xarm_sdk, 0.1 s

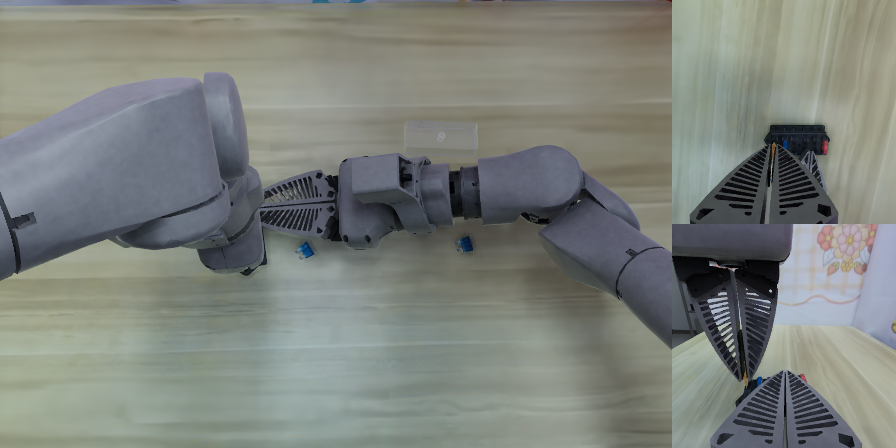R 264 -73 47, 18 95 -27, 98 -18 1, 0. L 216 -58 61, 0 0 -100, 100 -4 0, 4. Base. Camera 35 -121 786, 25 -7 -96, -19 -98 2
right.set_servo_cartesian([264.0, -73.2, 46.5, 177.6, -74.1, 82.0])
right.set_gripper_position(0)
left.set_servo_cartesian([215.6, -58.3, 61.3, 179.9, 0.3, 87.8])
left.set_gripper_position(27)
base.move(0.0, 0.0, 0.0)

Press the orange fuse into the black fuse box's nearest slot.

right.set_servo_cartesian([263.9, -73.3, 46.5, 178.0, -74.1, 81.5])
left.set_servo_cartesian([215.9, -58.2, 61.4, 179.9, 0.3, 87.8])
left.set_gripper_position(10)
base.move(-0.2, -0.2, 0.0)
